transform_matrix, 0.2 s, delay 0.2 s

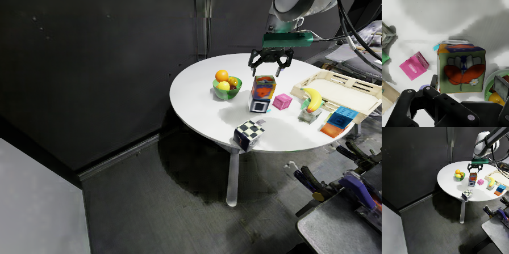R 626 -3 168, 0 0 -100, 61 79 0, 88. Camera 223 511 487, 65 -25 -71, -43 -90 -8
matrix: -0.793 0.610 0.001 0.626 0.610 0.793 0.003 -0.003 0.001 0.003 -1.000 0.168; gripper: 0.088

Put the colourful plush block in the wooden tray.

matrix: -0.799 0.601 0.001 0.624 0.601 0.799 0.004 -0.004 0.001 0.004 -1.000 0.140
